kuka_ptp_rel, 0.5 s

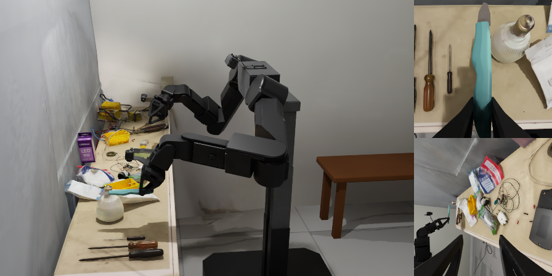R joints -20 33 7 -124 -96 -50 57, 528 -171 174, 53 73 -42, 1 -50 -86, 45. L joints 29 -70 -30 105 72 23 -65, 550 425 127, 50 -3 -86, -2 -100 2, 21. Torso joints 66. Base. Camera 484 1768 787, -9 -93 -34, -99 10 0

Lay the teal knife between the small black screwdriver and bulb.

R: GRIP(45.5)
L: PTP_REL {A1 -6.80, A2 5.63, A3 -2.27, A4 -12.67, A5 -4.85, A6 -7.92, A7 9.61}
L: GRIP(0.1)
